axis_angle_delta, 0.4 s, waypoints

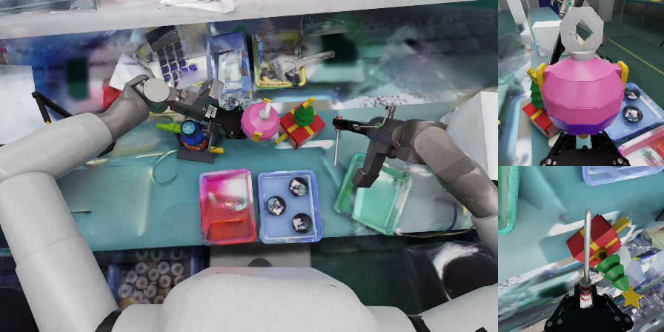R 457 -222 155, 52 33 -79, -2 93 37, 17. L 425 17 177, -24 -90 -36, -97 26 0, 20. Camera 138 3 855, 27 4 -96, 1 -100 -4

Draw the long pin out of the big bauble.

right position: -1.2 0.2 -2.2; rotation: -0.90 0.44 0.05 5.1; gripper: 0.0
left position: 0.0 0.0 0.0; rotation: 0.06 0.50 0.87 0.1; gripper: 0.0
